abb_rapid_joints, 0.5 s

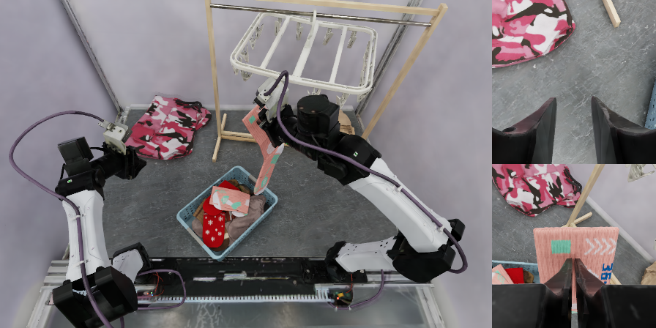R joints 49 70 90 -33 10 -16, 267 -51 421, 75 62 -23, 66 -68 31, 2. L joints 24 53 52 -35 43 27, 278 312 237, 81 -39 -43, -43 -90 1, 32. Camera -193 1 891, 57 -2 -82, -1 -100 2
T_ROB_R: MoveAbsJ [49.1,70.4,90.4,-33.2,9.9,-16.4], vmax, fine, tool0;
T_ROB_R: g_MoveTo 2.4;
T_ROB_L: MoveAbsJ [24.2,52.9,51.8,-35.2,43.1,26.9], vmax, fine, tool0;
T_ROB_L: g_MoveTo 32.1;

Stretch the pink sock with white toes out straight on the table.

T_ROB_R: MoveAbsJ [48.2,70.6,92.4,-34.7,9.5,-17.4], vmax, fine, tool0;
T_ROB_R: g_MoveTo 0.0;
T_ROB_L: g_MoveTo 31.4;
